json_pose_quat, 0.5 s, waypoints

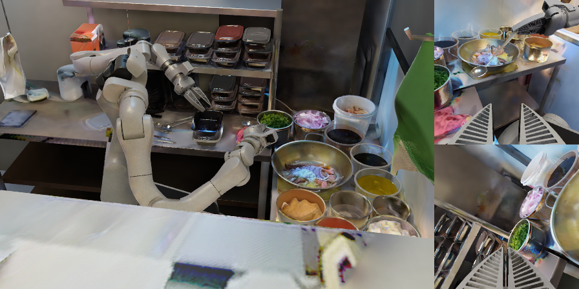R 500 13 250, 46 86 -22, 34 -40 -85, 3. L 285 261 226, 59 -62 -52, -69 -72 8, 38. Camera 105 -1482 1219, 11 82 -56, 99 -13 0
{"right": {"position": [0.500, 0.013, 0.250], "rotation": [0.549, -0.780, -0.006, -0.301], "gripper": 0.003}, "left": {"position": [0.285, 0.261, 0.226], "rotation": [0.212, 0.817, -0.306, 0.440], "gripper": 0.038}}

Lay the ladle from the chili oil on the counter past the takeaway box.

{"right": {"position": [0.417, 0.019, 0.253], "rotation": [0.537, -0.803, -0.054, -0.253], "gripper": 0.000}, "left": {"position": [0.300, 0.178, 0.227], "rotation": [0.242, 0.740, -0.355, 0.518], "gripper": 0.039}}
